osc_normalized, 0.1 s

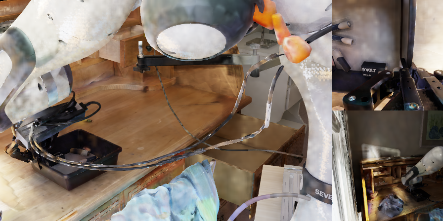R 617 -39 225, 8 -25 -96, 44 88 -19, 7. Camera 108 661 715, 26 -88 -40, -96 -28 0

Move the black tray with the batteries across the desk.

[0.000, 0.000, 0.000, 0.000, 0.000, 0.000, 1.00]
